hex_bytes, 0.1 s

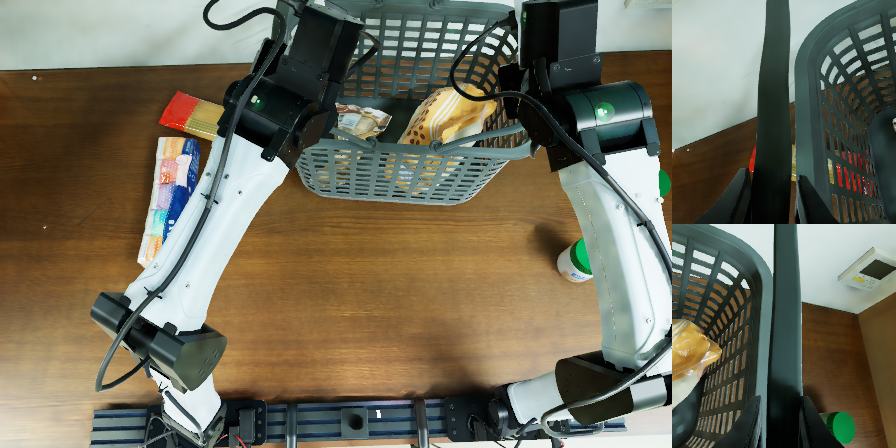R 275 521 413, 34 59 73, 88 -47 -3, 19. L -85 528 442, -25 54 81, 87 50 -7, 21. Camera 894, -1 93 36, 100 1 0

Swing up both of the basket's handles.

8327F67D67D98007C8E598348067DC8237FF82FEA7
